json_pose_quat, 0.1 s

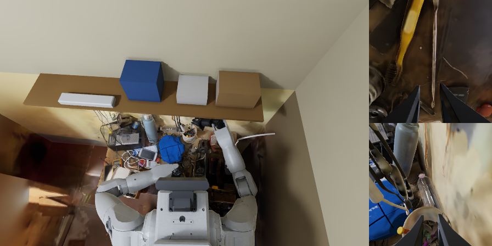R 664 -53 298, 32 79 -52, 93 -36 1, 16. L 342 61 44, 2 -1 -100, -70 71 -2, 23. Camera 56 -22 1477, 45 2 -89, 1 -100 -2
{"right": {"position": [0.664, -0.053, 0.298], "rotation": [0.273, -0.719, -0.493, -0.408], "gripper": 0.016}, "left": {"position": [0.342, 0.061, 0.044], "rotation": [0.005, -0.379, 0.926, -0.008], "gripper": 0.023}}

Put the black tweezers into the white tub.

{"right": {"position": [0.663, -0.050, 0.250], "rotation": [0.274, -0.722, -0.490, -0.404], "gripper": 0.000}, "left": {"position": [0.336, 0.062, 0.019], "rotation": [0.001, -0.376, 0.927, 0.000]}}
